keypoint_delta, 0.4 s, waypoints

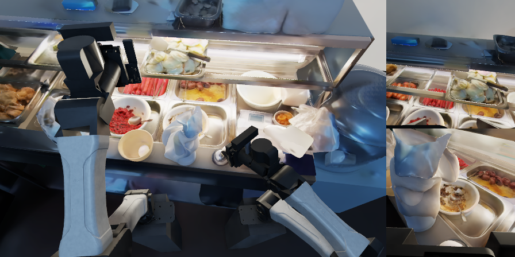R 114 708 366, -58 39 72, 78 0 63, 33. L -196 370 441, -4 21 98, 100 -2 4, 74. Camera 842, -2 83 55, 100 2 0

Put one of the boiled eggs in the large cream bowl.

R535560615580457579591457535 L500500500500500500500500500
